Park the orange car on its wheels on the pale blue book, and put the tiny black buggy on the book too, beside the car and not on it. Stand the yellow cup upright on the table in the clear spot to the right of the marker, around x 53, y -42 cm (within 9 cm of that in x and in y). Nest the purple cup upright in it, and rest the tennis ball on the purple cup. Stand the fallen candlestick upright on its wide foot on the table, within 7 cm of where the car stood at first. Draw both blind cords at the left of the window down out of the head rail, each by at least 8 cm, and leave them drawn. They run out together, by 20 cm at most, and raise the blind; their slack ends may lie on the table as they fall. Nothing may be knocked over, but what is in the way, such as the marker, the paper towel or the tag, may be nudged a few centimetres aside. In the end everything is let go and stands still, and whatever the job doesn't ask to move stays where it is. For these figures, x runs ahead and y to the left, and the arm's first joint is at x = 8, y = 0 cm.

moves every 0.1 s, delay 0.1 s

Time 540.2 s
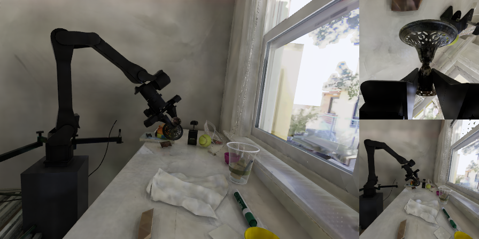C508 R497533431566574509551447568019

R500499500492492499490
hold
hold
hold
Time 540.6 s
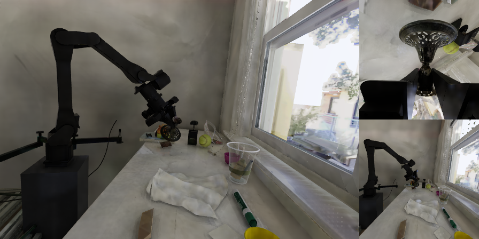C508 R497533431566574508539456581019

R503500499
R507503495498499498490
R514505490496497495490
R519509485493495493490
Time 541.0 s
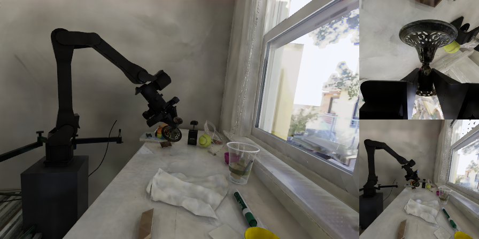C508 R499534430568573508537457582019

R522510480490494491490
R524510475488493490490
R524510469486493489490
R522509465485494489490
